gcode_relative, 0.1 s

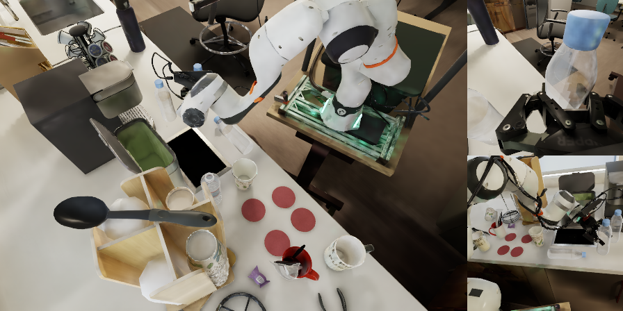R 287 -539 150, -70 -54 -47, -60 80 -2, 60. Camera 878 29 923, -43 -29 -85, -56 83 0

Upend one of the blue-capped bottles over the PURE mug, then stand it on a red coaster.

G91 G1 X0.0 Y-0.1 Z0.5 A0.0 B0.0 C0.0 S20.5
